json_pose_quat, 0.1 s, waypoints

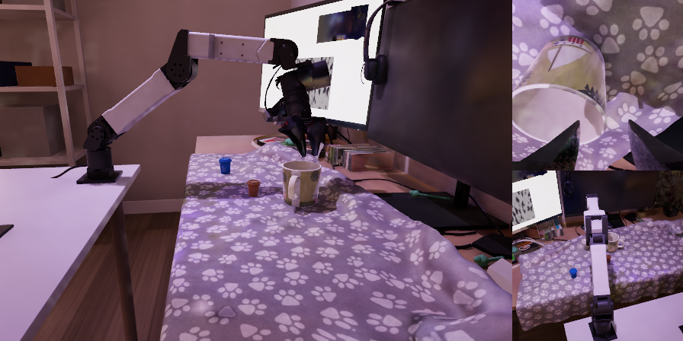R 516 -175 115, 15 -39 -91, 86 51 -8, 37. Camera 279 -948 295, 14 95 -27, 99 -14 0
{"arm": {"position": [0.516, -0.175, 0.115], "rotation": [0.166, 0.475, 0.853, -0.139], "gripper": 0.037}}

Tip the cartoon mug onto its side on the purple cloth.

{"arm": {"position": [0.524, -0.190, 0.081], "rotation": [0.165, 0.476, 0.853, -0.139]}}
